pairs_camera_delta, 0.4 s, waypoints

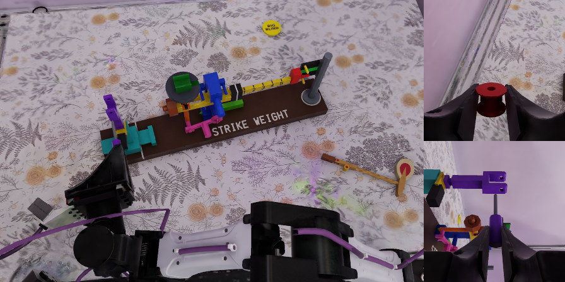R -169 23 687, -27 -87 41, -3 -42 -91, 14. L -433 26 564, -37 -56 74, 91 -38 17, 29. Camera 813, -1 -42 -91

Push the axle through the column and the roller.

R: position x=-1 y=-4 z=-5 rotation rx=+0.1 ry=-1.1 rz=+0.9 grip=-14 | L: position x=+0 y=+0 z=+0 rotation rx=-0.2 ry=+0.6 rz=+0.5 grip=-29
